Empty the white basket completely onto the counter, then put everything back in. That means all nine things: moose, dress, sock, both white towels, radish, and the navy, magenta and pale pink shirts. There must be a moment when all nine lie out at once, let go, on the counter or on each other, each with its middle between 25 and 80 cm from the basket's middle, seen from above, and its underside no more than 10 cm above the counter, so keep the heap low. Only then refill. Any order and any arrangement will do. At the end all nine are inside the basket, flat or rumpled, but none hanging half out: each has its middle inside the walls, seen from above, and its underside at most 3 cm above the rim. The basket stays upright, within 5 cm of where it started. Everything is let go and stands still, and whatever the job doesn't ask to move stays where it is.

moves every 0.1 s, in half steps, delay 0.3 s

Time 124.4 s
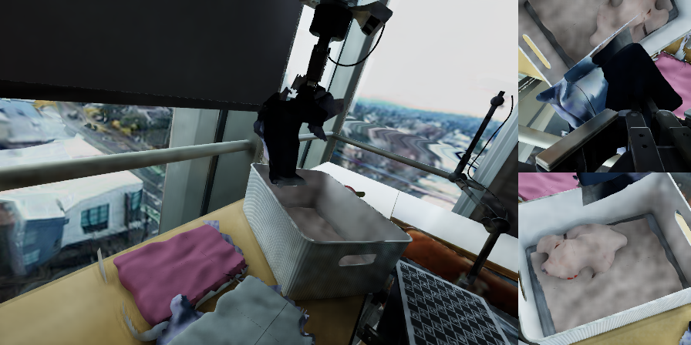C520 R534506398501600501475501403009e631433331

R510682533
R504686517
R534668521
R564648532
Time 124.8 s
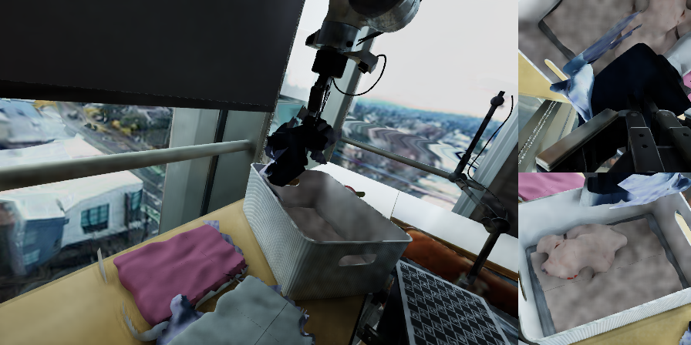C520 R542526412501600499464500407009e631436337

R604624546
R628606557
R630608551
R618610540
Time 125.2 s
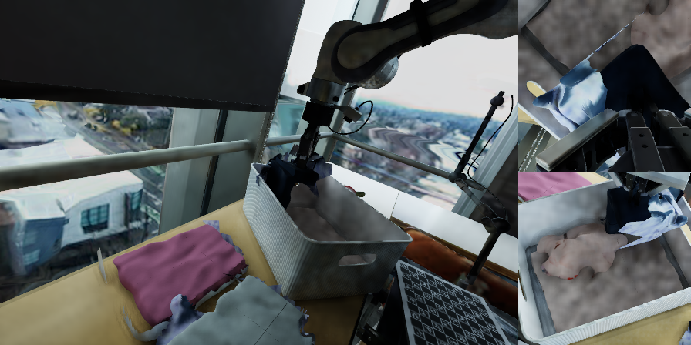C520 R547553415500600498464498407009e629441342

R576606525
R542600515
R510582509502494500491
R496570507502494500491
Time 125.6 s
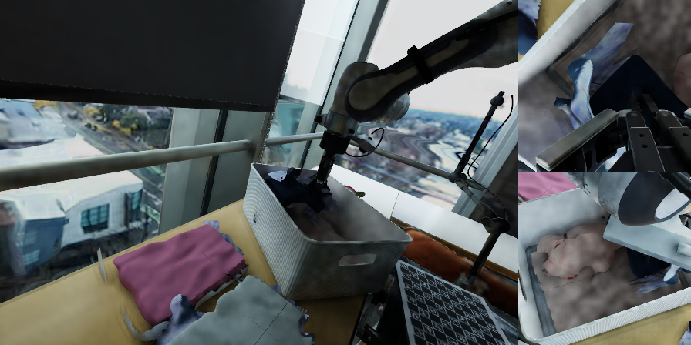C520 R567569422500600499463499407009e633442347

R491542510504494501540
R491522512504494501540
R495518513504496499540
R497514514504496499537
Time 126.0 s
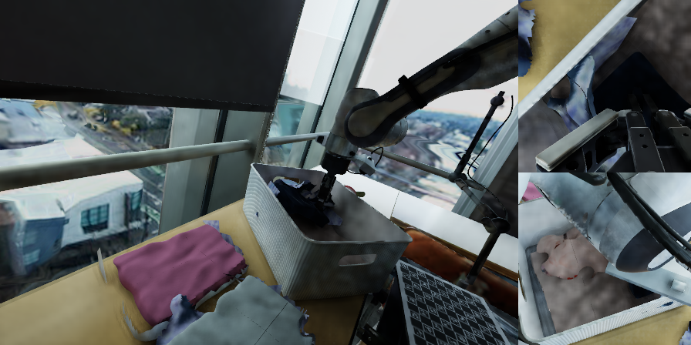C520 R571581422500600498463498407010e632446351

R497508514504496499528
R496504516504496499518
R495504513502498500509
R495502511
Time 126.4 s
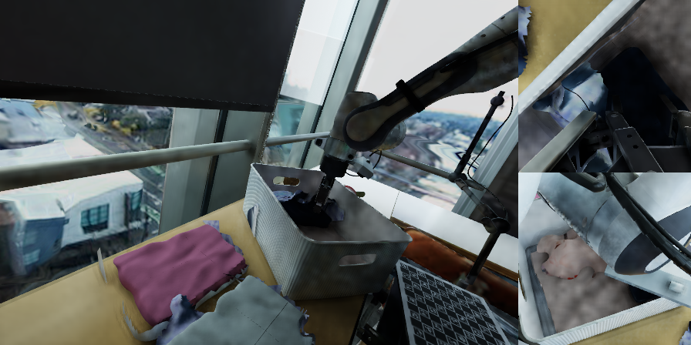C520 R571583422500600498464498407043e632447352

R496502507
R497502503
hold
hold
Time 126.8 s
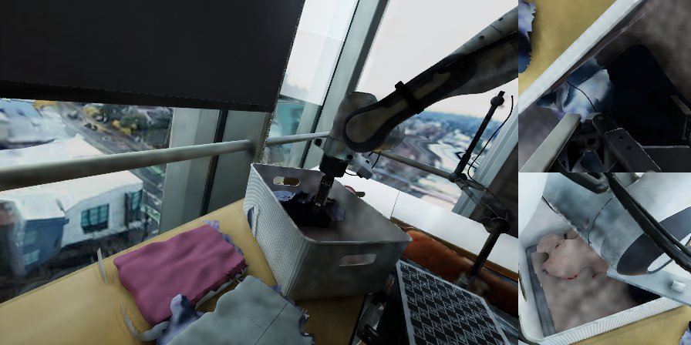C520 R570584423500600499465499406057e631448352

hold
hold
R492460492
R483422485
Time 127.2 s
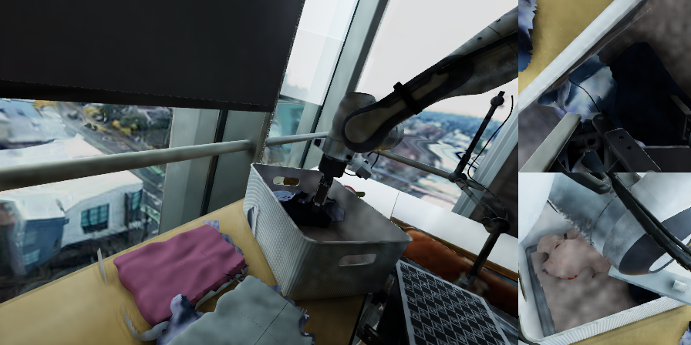C520 R570584424499600499465499406057e631448352

R449390456500514500500
R420370424499528498500
R392370395496542499500
R378380377496548499500
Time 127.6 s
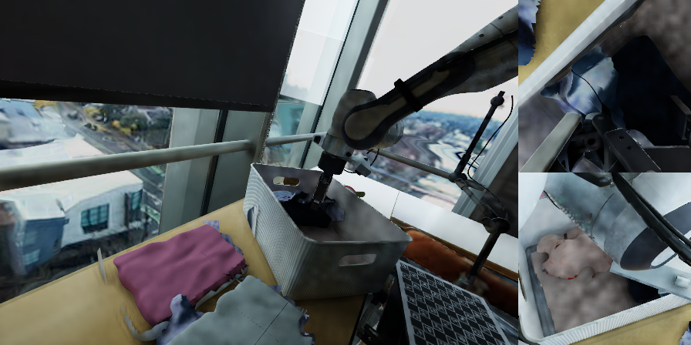C520 R568581424499600501465500406057e631447351

R373400372496552499500
R375416374494554499500
R374436376494554499500
R371450379494554499500
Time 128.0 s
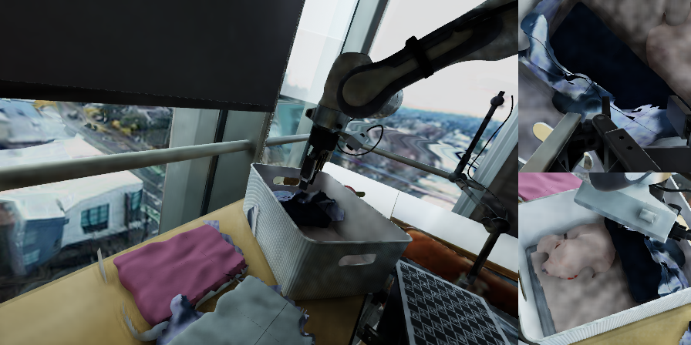C520 R551563412499600502451501413057e629441342

R367474380494554499500
R361496381494554499500
R361538389494554499500
R365572396494554499500
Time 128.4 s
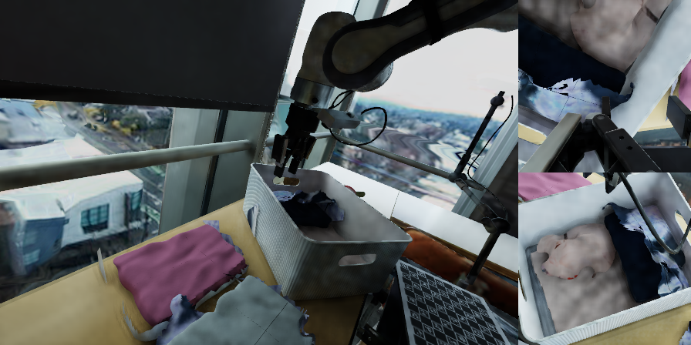C520 R530553394499600502432501427057e623440334

R378606410495554497500
R387628423495554497500
R406628439497548497500
R418618455498544500500
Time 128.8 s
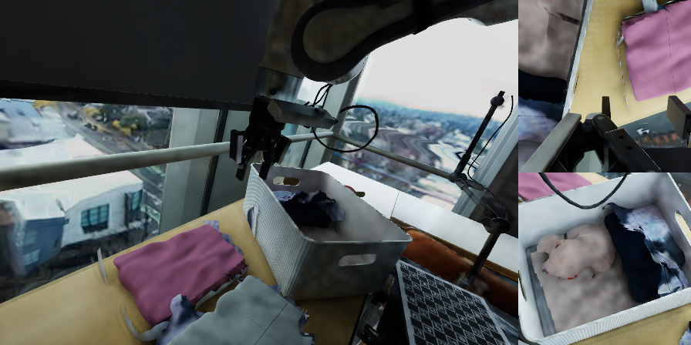C520 R510556376498600502417499445057e613447330

R437590470498536501500
R451564480498528501500
R467532490498520501500
R478510497498516501500
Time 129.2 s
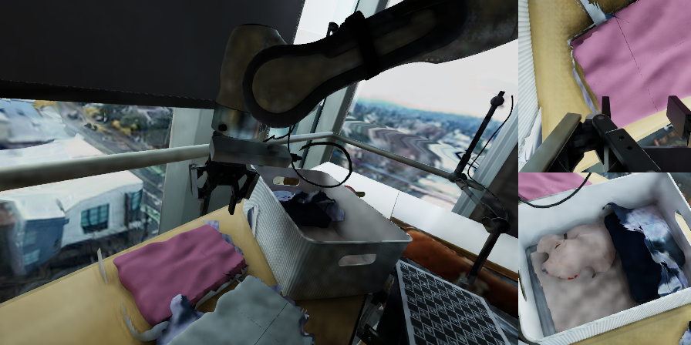C520 R497575365500600501407501462057e601461329

R486498497498512501500
R493494496496510501500
R496496493496510499500
R498498491496508499500
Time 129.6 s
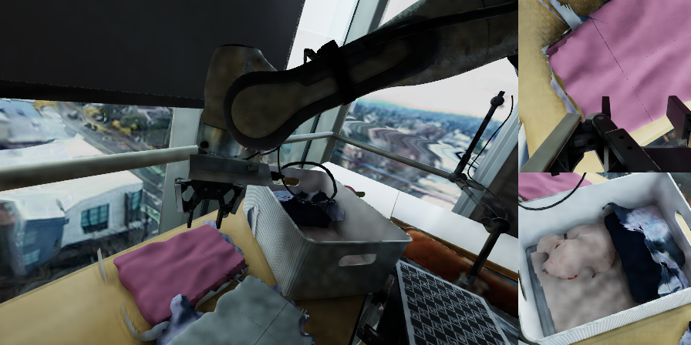C520 R493581364500600502405500468057e597468328

R502500492496506499500
R504502493
R503500495
hold
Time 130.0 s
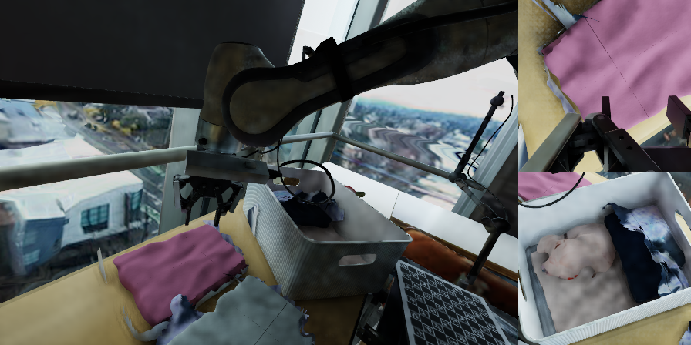C520 R492581364499600501404499471057e596468328

hold
hold
hold
R518526519500508500500
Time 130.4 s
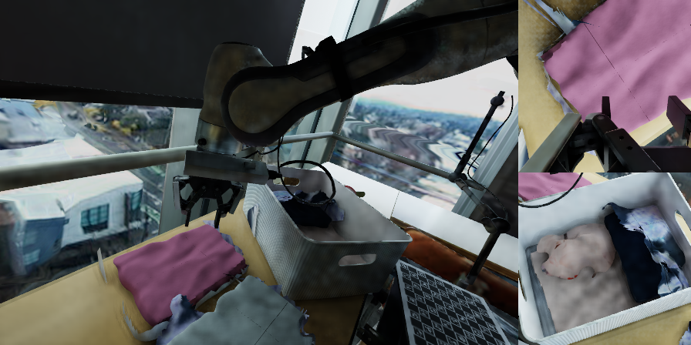C520 R492581364499600500404499472057e596468328

R534552535500516500500
R534574535500520500500
R528588528500522502500
R515574514500514502500
R507556504501508504500
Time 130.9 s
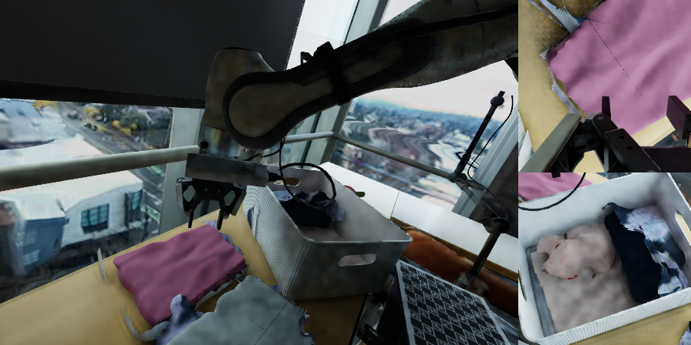C520 R494584366501600500403501477057e596469329

R500536500501504504500
R496526501
R496516501501500504460
R493514502501500504460
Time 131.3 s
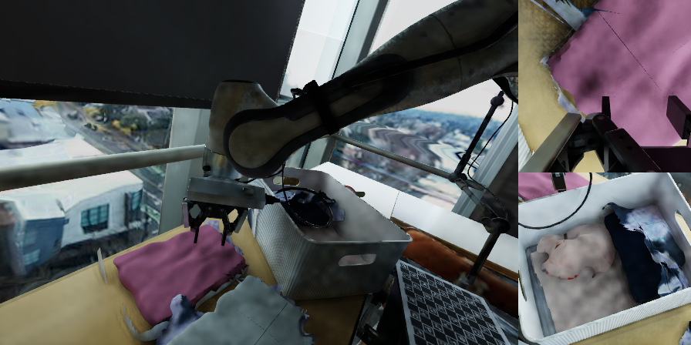C520 R498595369502600500401502484057e595474330

R496516501501500504460
R500520500499500504460
R502522500500500502466
R504522499500500502476
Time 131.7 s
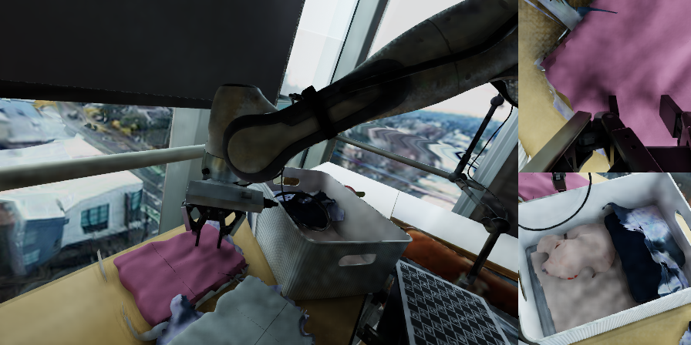C520 R497596369501600500401501484039e594475330

R506524500500500502486
R506524500500500502491
R506522500500500502491
R506522500500500502491
